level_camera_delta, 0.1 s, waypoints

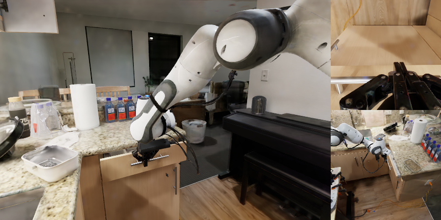R -106 430 704, -9 98 18, -91 -1 -42, 0. Camera 344, 0 22 97, 100 2 0

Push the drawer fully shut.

R481504546519499508499
